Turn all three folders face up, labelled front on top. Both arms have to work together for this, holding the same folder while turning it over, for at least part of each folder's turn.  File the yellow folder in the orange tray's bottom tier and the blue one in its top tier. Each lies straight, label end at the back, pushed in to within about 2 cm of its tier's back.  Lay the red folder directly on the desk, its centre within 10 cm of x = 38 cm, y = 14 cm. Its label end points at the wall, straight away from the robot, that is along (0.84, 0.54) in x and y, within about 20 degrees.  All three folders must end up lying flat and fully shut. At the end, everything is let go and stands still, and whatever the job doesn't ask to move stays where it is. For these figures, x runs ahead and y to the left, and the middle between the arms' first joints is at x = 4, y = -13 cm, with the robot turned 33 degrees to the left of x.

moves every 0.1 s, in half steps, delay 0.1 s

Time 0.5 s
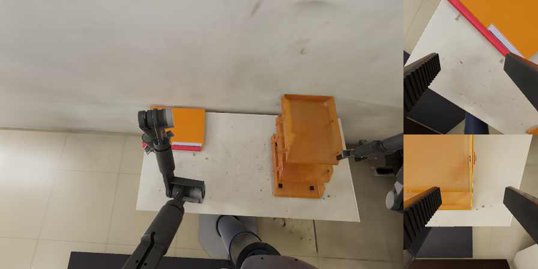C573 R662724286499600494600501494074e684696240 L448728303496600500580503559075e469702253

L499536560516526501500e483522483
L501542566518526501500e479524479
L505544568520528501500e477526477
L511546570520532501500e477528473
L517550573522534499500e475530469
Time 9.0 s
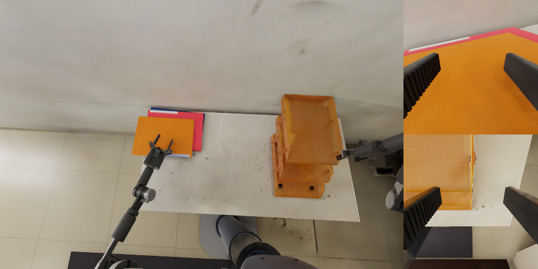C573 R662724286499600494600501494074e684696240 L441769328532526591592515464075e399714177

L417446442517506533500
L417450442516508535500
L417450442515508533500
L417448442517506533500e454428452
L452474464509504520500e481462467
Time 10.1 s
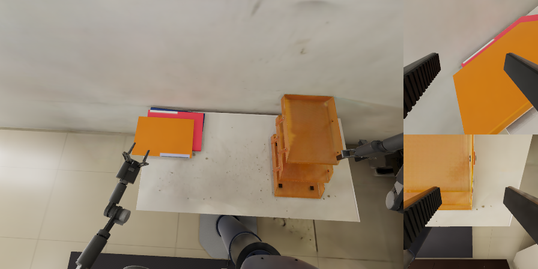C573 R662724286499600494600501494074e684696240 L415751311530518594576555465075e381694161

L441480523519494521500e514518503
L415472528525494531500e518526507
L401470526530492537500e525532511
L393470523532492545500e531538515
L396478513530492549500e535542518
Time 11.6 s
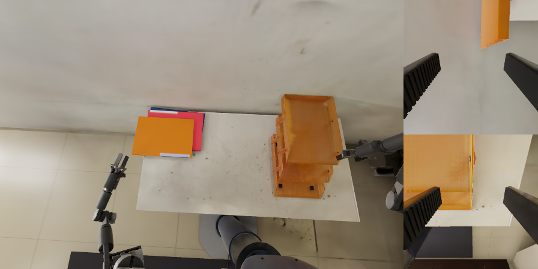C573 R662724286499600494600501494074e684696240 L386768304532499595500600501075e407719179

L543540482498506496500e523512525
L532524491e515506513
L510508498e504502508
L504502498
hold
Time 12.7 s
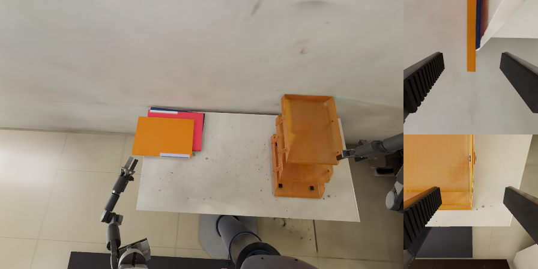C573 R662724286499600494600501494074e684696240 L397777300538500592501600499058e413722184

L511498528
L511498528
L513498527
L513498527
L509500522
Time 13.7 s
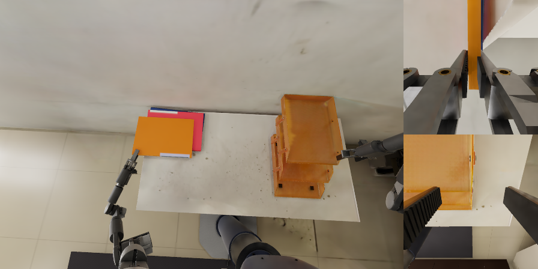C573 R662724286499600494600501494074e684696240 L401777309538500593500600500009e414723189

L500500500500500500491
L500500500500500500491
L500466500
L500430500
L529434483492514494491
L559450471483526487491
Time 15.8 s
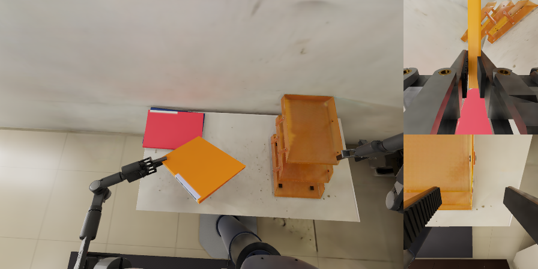C573 R662724286499600494600501494074e684696240 L454732288594501534522574437009e387705183

L565452475483528483491
L565452477483528483491
L565452475483528483491
L563452477483528485491
L563452477483528485491
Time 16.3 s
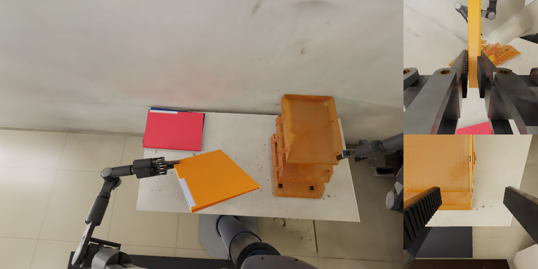C573 R662724286499600494600501494074e684696240 L471720281599488509514558420009e387704196

L565450477483528483491
L565452475483526481491
L565450475483528481491
L565452475483528483491
L540470488492516490491
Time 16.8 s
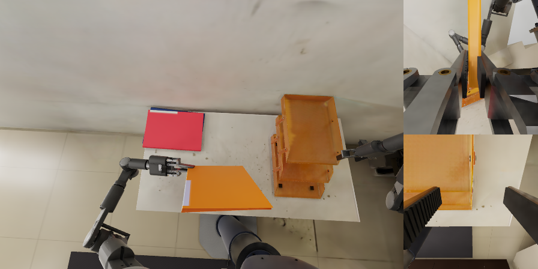C573 R662724286499600494600501494074e684696240 L488707273595472487500542409009e393707208

L512490497
hold
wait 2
L518508499e512510499
L566528497498500500491e540532500
L626546492494502500491e578554503
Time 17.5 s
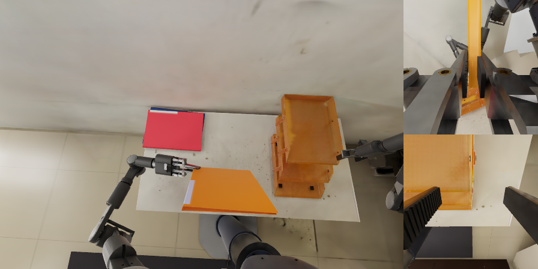C573 R662724286499600494600501494074e684696240 L495706272594469483497540408009e399710211

L680550486494502500491e612570503
L715536479e638572502
L731514472500502498491e654562503
L731490468e660550503
L707468471504502496491e648532501
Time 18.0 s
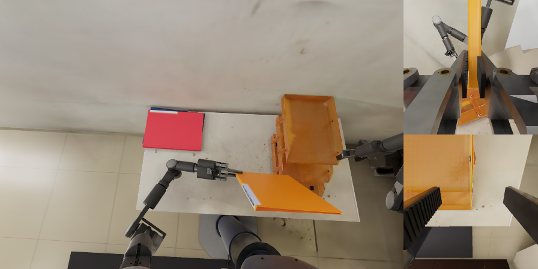C573 R662724286499600494600501494074e684696240 L545717268594472483495537407009e428725211

L659456479506500494491e620518501
L594466488e572508501
L540480494e530502499
L510494498
hold
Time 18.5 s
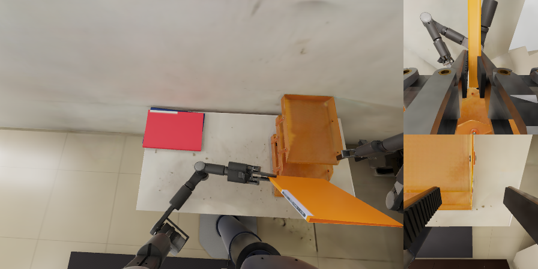C573 R662724286499600494600501494074e684697240 L574711264594470482495540408009e450729211

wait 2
R496508492496504506500e500506496
R485524475485516519500e501518484
R474540453472530537500e501530472
R465546437460540552500e502544456
R463538432455548560500e504548446
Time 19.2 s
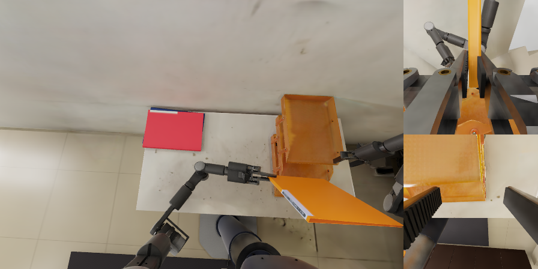C573 R657729280477596481596518477074e684701236 L574711264594470482495540408009e450729211

R467524433453552564500e503550440
R480510445453552562500e503546440
R492498458458548556500e506538444
R503492472468538543500e504528454
R505496482481522527500e503518470
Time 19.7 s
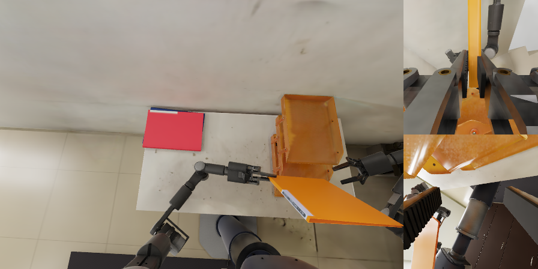C573 R650731266423557473556542429074e685711223 L574711264594470482495540408009e450729211

R504500492492508510500e501506488
hold
hold
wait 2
R490496500498502504500e494504498
R464484498497504518500e480514493
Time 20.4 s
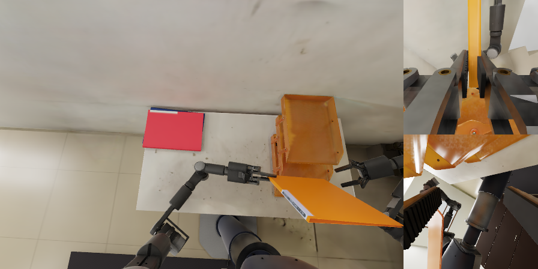C573 R651731264416549475547542422074e684714219 L574711264594470482495540408009e450729211

R438470495494506536500e459526488
R419458490488510553500e441536481
R419444490485512561500e431540473
R431440487481512563500e427538471
R449438488481510563500e427534469
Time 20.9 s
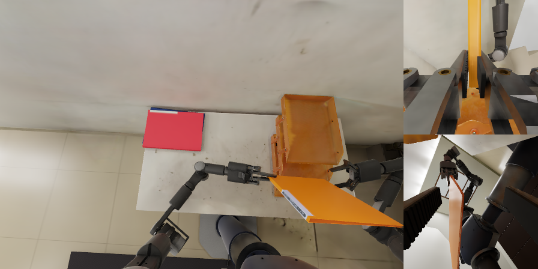C573 R635718263402508480521548415074e673721215 L574711264594470482495540408009e450729211

R470446489484510555500e435528473
R486460491486508543500e447520476
R494478494491504528500e465512484
R496492498497502512500e486504495
hold
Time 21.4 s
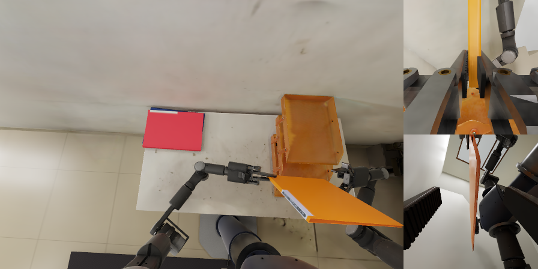C573 R629707261406468488498541409074e660726209 L574711264594470482495540408009e450729211

hold
hold
hold
R490496498500500500470
R478492497500500500470
R472492495500500500479
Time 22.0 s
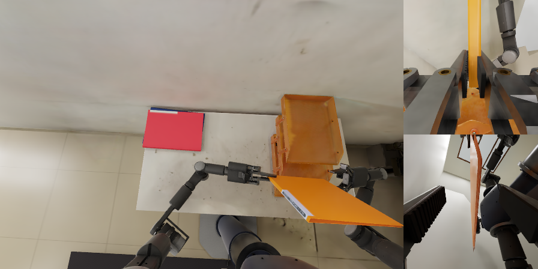C573 R628707261406468488497540409056e658727209 L574711264594470482495540408009e450729211

R472492495
R472492497e489506482
R474492497e493506480
R474492493
R478492495
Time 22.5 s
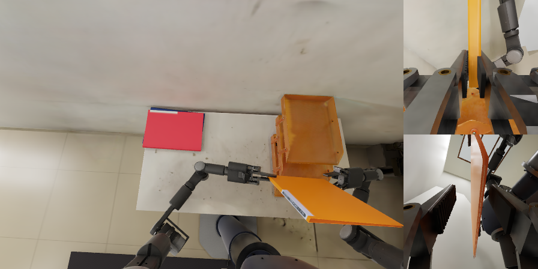C573 R621704260406468489497540409043e654728206 L574711264594470482495540408009e450729211

R488498499502500500460
R498500500502500500460
R500500500500500500469
R500500500500500500489
hold
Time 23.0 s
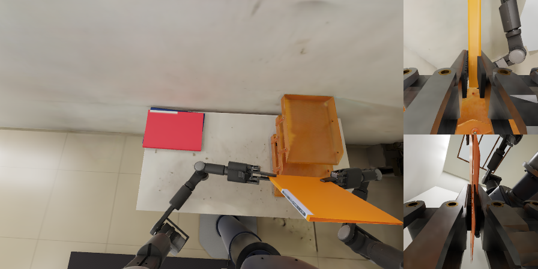C573 R619704260406468489497541409003e652729204 L574711265594470483496539408009e450729211

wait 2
R504502498490500502497 L504502498492500502491
R508504496482502503497 L508502496484500503491
R514506493474502505497 L514504489474502503491
R518508491468502505497 L518504489468504505491e487504487
R520510491466504507497 L518502489466504507491e483502489
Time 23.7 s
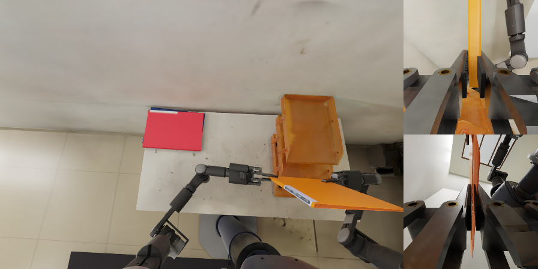C573 R620704259407465493496529404003e652729202 L576711264594470485494528404009e450730209

R520510491466506507497 L517502487466504507491
R518512491466506507497 L518502489468504507491
R518512491466504507497 L520502491468504507491
R520510491466504507497 L520500493468504507491
R520510489466506507497 L520500493468506507491
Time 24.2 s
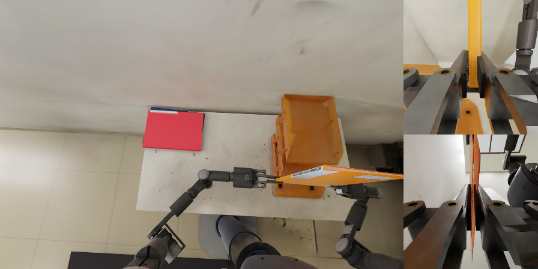C573 R626706257410458511491494401003e649732190 L581712262596473492490492401009e447730207

R518510489466506509497 L518500495468506507491
R518510489466506509497 L520500495468506509491
R518510491466506509497 L520500497468506509491
R518512491468506509497 L520500497468506509491
R520512489468508507497 L520502499468506509491
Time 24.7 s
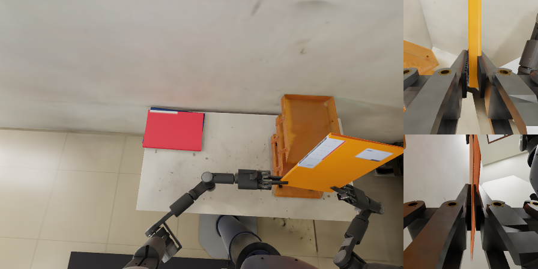C573 R631708256414457528488465407003e646733180 L586712261597478495487463408009e445730209

R518510489466508507497 L520500499470508509491
R518510489466508509497 L520502503468508509491
R518512489468508509497 L520502503470508509491
R516510489474506507497 L518502501476506507491
R512508491478506505497 L516500501482506507491
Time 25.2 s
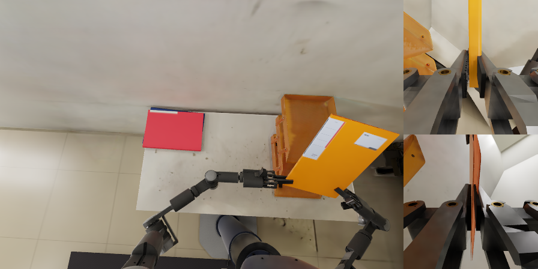C573 R636711254420461546487437424003e641733167 L591712262599485494486435425009e443727217

R508506496484504505497 L510500502486504505491
R504504496492502502497 L506500502492502502491e510500502
L504502502496500502515e510504494
L502498502500500500515
L500498500502500500514
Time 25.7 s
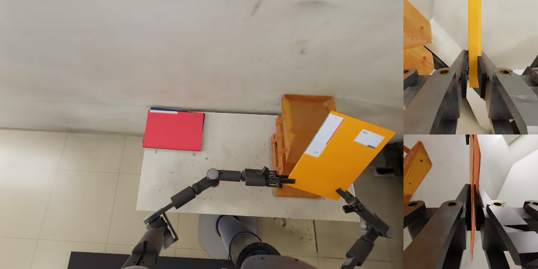C573 R638712253423465553487427432004e639732162 L593713262599488493486426434014e443726221

hold
hold
hold
hold
L490500502500500500513
L478498507500500500513
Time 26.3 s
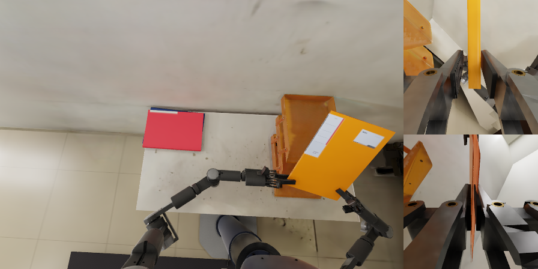C573 R638712253423465553487427432004e639732162 L593713262599488493486426434024e443726220

L472498509500500500509
L470498509
L472498509
L472498509
L472500511e486500493
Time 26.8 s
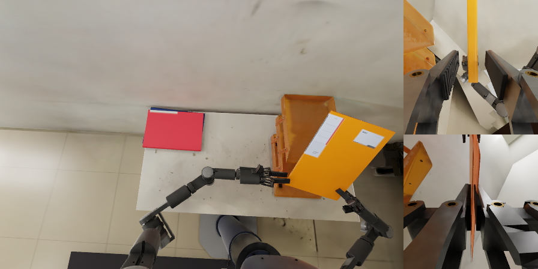C573 R638712253423465553487427432004e639732162 L587712264599488493486427434034e438725220

L476500509e490500492
L478492505500500500526
L476486501500500500526
L476484501500500500518
L476484501
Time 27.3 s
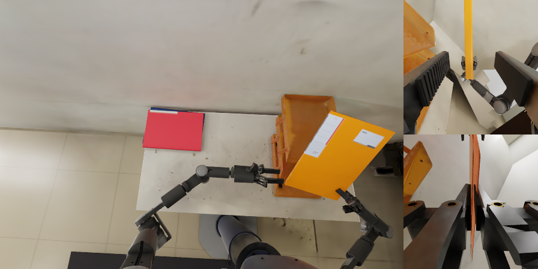C573 R638712253423465553487427432004e639732162 L581710266599488492486426434057e434725220

L476484501
L476486501
L478486503
L480486503
R500498500 L482486501500500500516
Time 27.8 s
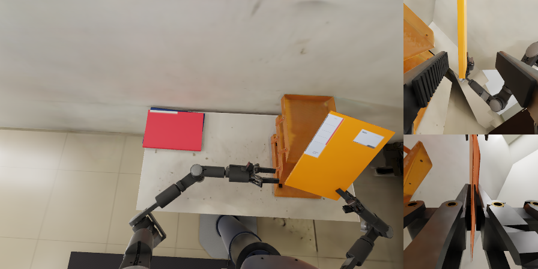C573 R638712253423465553487427432004e639732162 L575706266599488492486426434059e429723220

R500494500 L482488501500500500516
R500494500 L484490501502500500512
R500496500 L486492501
R500496500 L488492501
R500496500 L488492501
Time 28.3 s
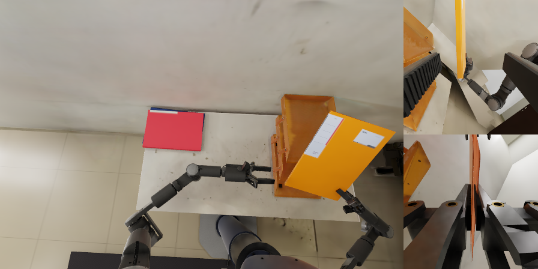C573 R638711253422465552487428432004e639732162 L571703266599488493486427433073e425722220

R500496500 L488492501
R500496500 L490494502
L492494500
R502498500 L492494500
R502498500 L492496500
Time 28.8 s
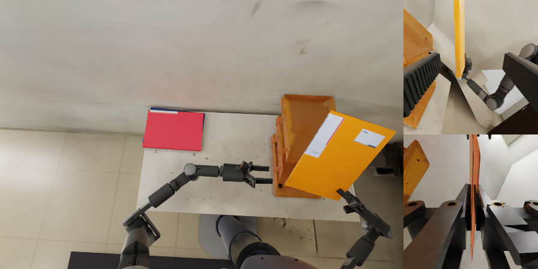C573 R638711253422465552487428432004e639732162 L568701266599488492486427433073e423721220

R500498500 L494498500
R500496500 L494496500
L494496500
L496496500
L496496500
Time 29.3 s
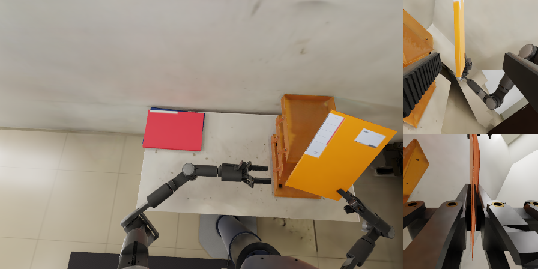C573 R638710253422465552487428432004e639732162 L567700266599488493486427433073e421720220

R500498500 L496498500
L496498500
L496498500
R500498500 L496498500
L496496500
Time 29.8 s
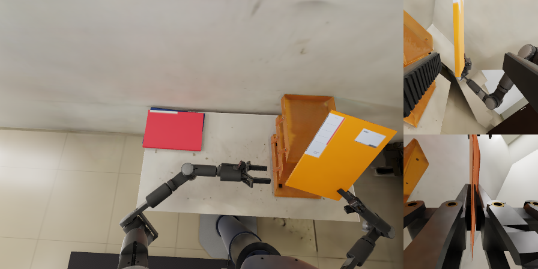C573 R638710253422465552487428432004e639732162 L566699266599488493486427433073e420720220

L496496500
R500498500 L496498500
L496498500
L496498500
hold
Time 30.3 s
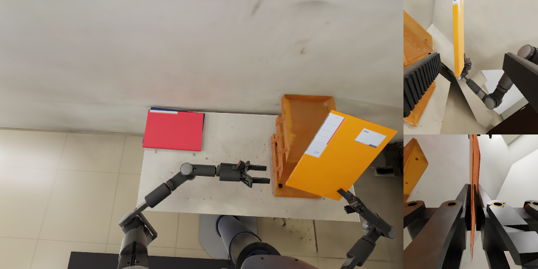C573 R638709253422465552487428432004e640732161 L565698266599488493486427433073e419720220

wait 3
R499516488496498500496e507498484
R500560454488492501496e530492445
R502614406476486501496e558478399
R503654352464482502496e582458362
R507670297454478502496e601432343
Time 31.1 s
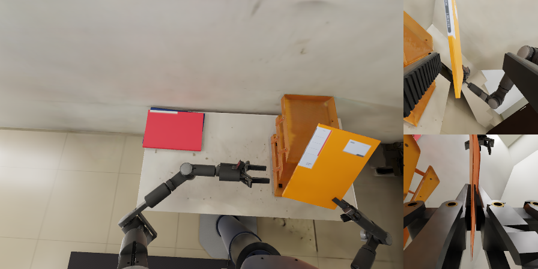C573 R638726239420470551491421440004e647728148 L564698266599488493486427433073e419720220

R513658257446478502496e609410347
R520630231442480501496e608392361
R527586241446484500496e595392392
R528548281456486500496e579406424
R520522359472490499496e550440458
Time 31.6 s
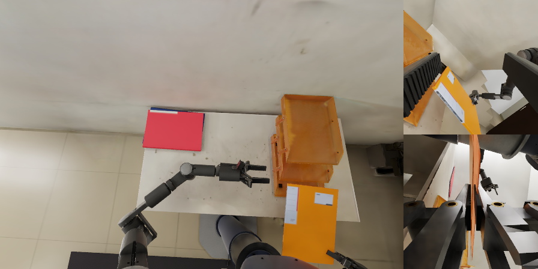C573 R642758178412490547499402479004e671707115 L564698266599488493486427433073e419720220

R510506444488496499496e519474483
R501500488
hold
hold
hold
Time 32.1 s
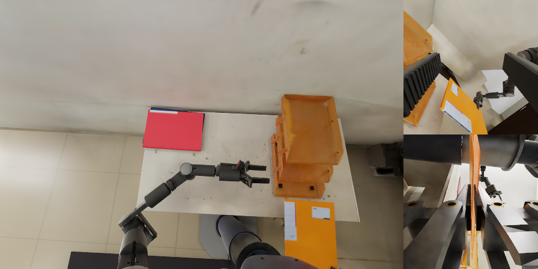C573 R644760166411495545499401487004e676700111 L564698266599488493486427433073e419720220

R500508508498500500496
R501518518496500500496
R501520522494500500496
R501520522
R501520520496500500496
R501520522494500500496
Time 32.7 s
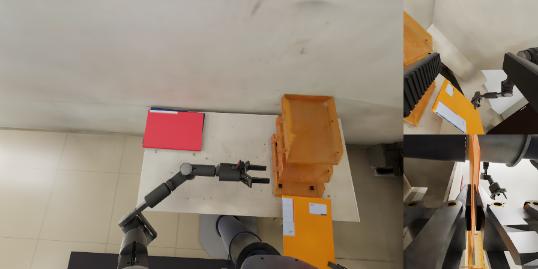C573 R644764170411496545500400491004e677703113 L564698266599488493486427433073e419720220

R501514518
R501512518498500500496
R501514522496500500496
R501514526
R501514526498498500496
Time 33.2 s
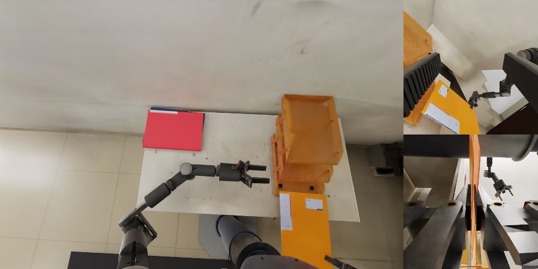C573 R644768175411498545500400495004e677706117 L564698266599488493486427433073e419720220

R501516526
R501514526496500500496
R501510522
R501508520
R501508526
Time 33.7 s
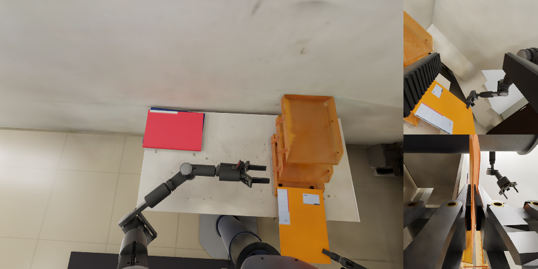C573 R644772181411499545500400498004e678709121 L564698266599488493486427433073e419720220

R501508528
R501508528
R503506528
R503506528
R501506522
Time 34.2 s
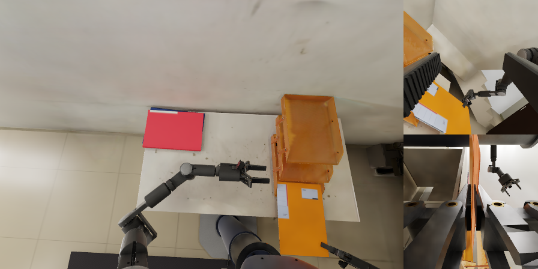C573 R645773187411499545500400498004e679711125 L564698266599488493486427433073e419720220

R501506524
R501506526
R501508528
R501508530
R503506530
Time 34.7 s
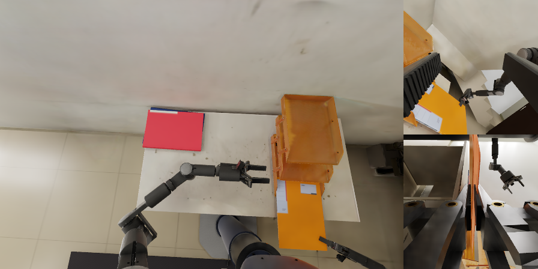C573 R645775194411499545500400498004e679714130 L564698266599488493486427433073e419720220

R503506528
R501506522
R501506524
R501506526
R501506530
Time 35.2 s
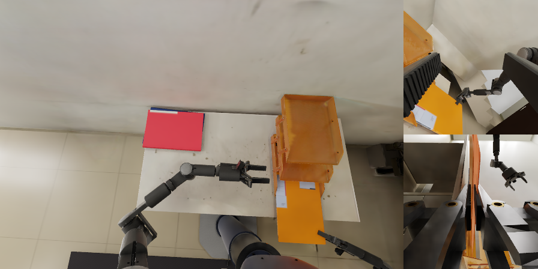C573 R646777201410499545500400498004e680716135 L564698266599488493486427433073e419720220

R501508530
R503508528
R503506528
R501504524
R501502512500500500522
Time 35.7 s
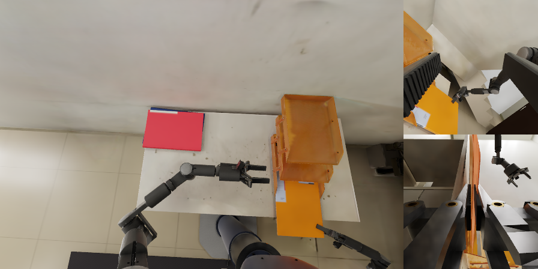C573 R646779208410499545500400498004e680719140 L564698266599488493486427433073e419720220

R500500502500500500522
R500500500500500500518
hold
hold
hold
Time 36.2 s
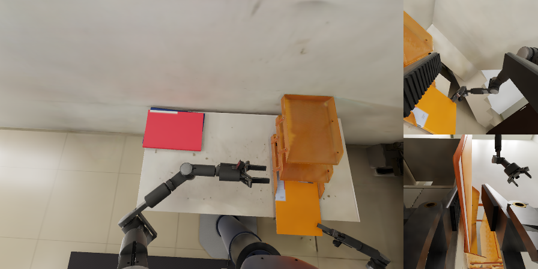C573 R646779209410499545500400498024e680719141 L564698266599488493486427433073e419720220

hold
R499500488
R499500476
R499502470
R499502470
R499500470
R499500472
